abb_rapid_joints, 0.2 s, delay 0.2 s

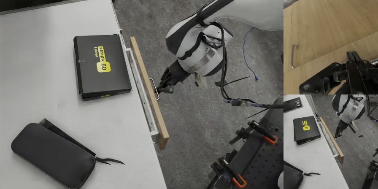R joints -35 38 31 -126 63 165 -106, 565 12 -125, 30 48 -83, -60 77 22, 0. Camera 313 380 632, 33 -36 -87, -73 -68 0
MoveAbsJ [-35.3,38.2,31.4,-125.7,62.5,164.8,-106.4], vmax, fine, tool0;
g_MoveTo 0.0;

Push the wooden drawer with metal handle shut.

MoveAbsJ [-28.8,42.3,31.4,-119.1,61.9,166.1,-100.1], vmax, fine, tool0;
